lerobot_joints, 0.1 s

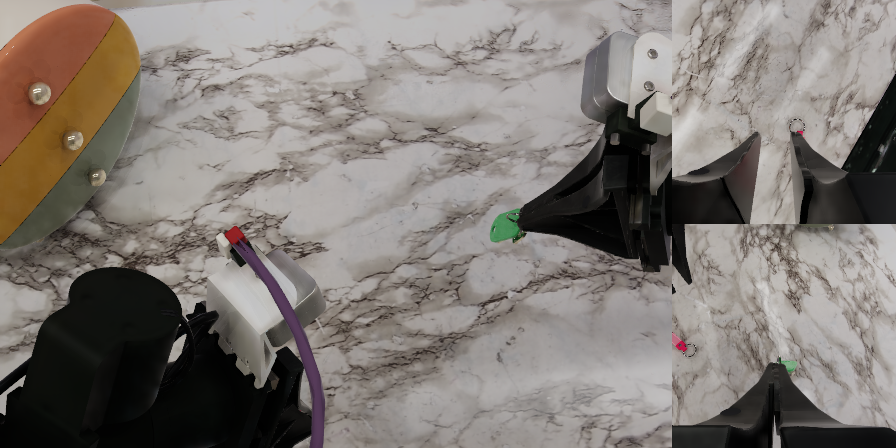R joints 5 86 80 -43 -58 -45, 340 -147 263, 28 88 -40, 95 -30 1, 2. L joints -38 78 59 -22 25 -3, 244 30 175, 28 -74 -61, -77 -55 32, 26. Camera 142 0 754, 38 -2 -92, -10 -99 -2
{"right_j1.pos": 5.0, "right_j2.pos": 85.5, "right_j3.pos": 80.0, "right_j4.pos": -42.8, "right_j5.pos": -58.0, "right_j6.pos": -44.7, "right_grip.pos": 2, "left_j1.pos": -38.5, "left_j2.pos": 78.4, "left_j3.pos": 58.6, "left_j4.pos": -22.0, "left_j5.pos": 24.9, "left_j6.pos": -3.1, "left_grip.pos": 29}

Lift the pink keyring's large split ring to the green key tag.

{"right_j1.pos": 4.6, "right_j2.pos": 84.4, "right_j3.pos": 78.8, "right_j4.pos": -45.0, "right_j5.pos": -60.0, "right_j6.pos": -45.9, "right_grip.pos": 0, "left_j1.pos": -44.3, "left_j2.pos": 84.8, "left_j3.pos": 65.7, "left_j4.pos": -32.0, "left_j5.pos": 12.7, "left_j6.pos": -13.8, "left_grip.pos": 22}
